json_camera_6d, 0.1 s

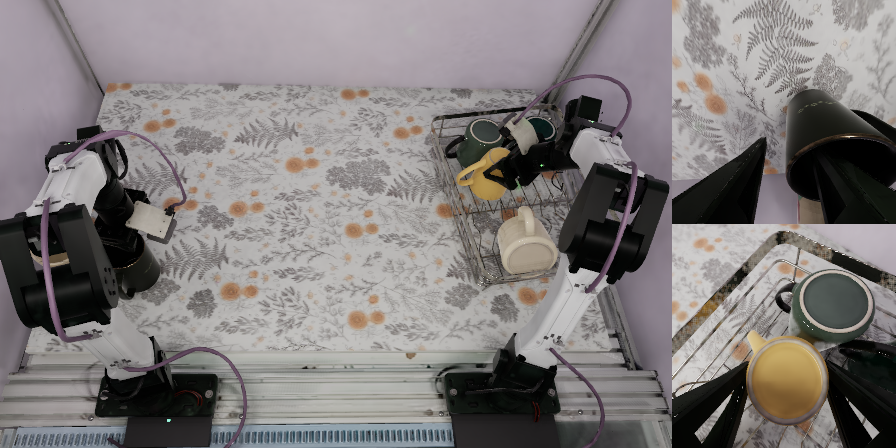R 346 -127 1054, -50 1 87, 70 -59 40, 70. L -384 23 950, -3 49 87, -15 86 -49, 49. Camera 939, 4 -51 -86
{"right": {"position": [0.346, -0.127, 1.054], "rotation": [-0.511, -0.810, -0.288, 0.701, -0.587, 0.405], "gripper": 0.070}, "left": {"position": [-0.384, 0.023, 0.950], "rotation": [0.988, 0.148, -0.049, -0.153, 0.861, -0.486], "gripper": 0.049}}

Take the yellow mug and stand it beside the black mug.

{"right": {"position": [0.346, -0.127, 1.054], "rotation": [-0.511, -0.810, -0.288, 0.701, -0.587, 0.405], "gripper": 0.030}, "left": {"position": [-0.383, 0.001, 0.910], "rotation": [0.988, 0.149, -0.047, -0.153, 0.866, -0.475], "gripper": 0.050}}
